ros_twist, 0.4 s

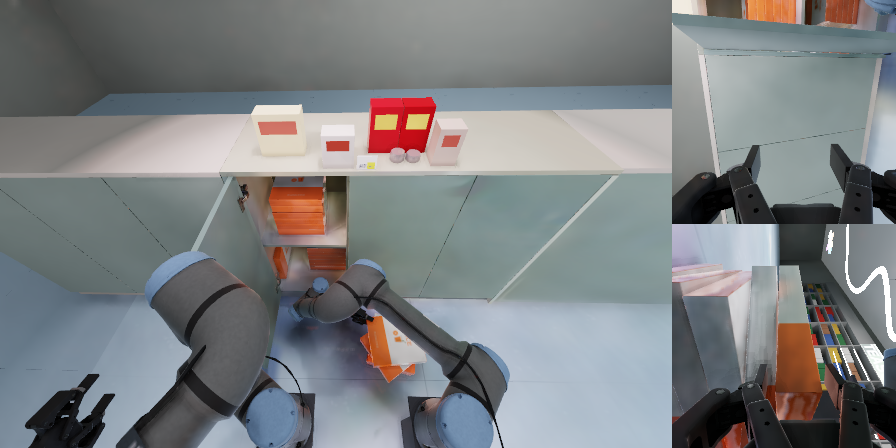R 402 -70 -329, -43 -90 1, 0 0 100, 55. L 27 561 271, 94 5 -34, -34 -2 -94, 65. Camera -55 53 876, 67 4 -75, 3 -100 -3

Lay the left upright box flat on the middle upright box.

right_twist: {linear: {x: 0.067, y: 0.137, z: 0.007}, angular: {x: 0.08, y: -0.03, z: 0.09}}
right_gripper: {position: 0.058}
left_twist: {linear: {x: 0.000, y: 0.000, z: 0.000}, angular: {x: 0.00, y: 0.00, z: 0.00}}
left_gripper: {position: 0.065}
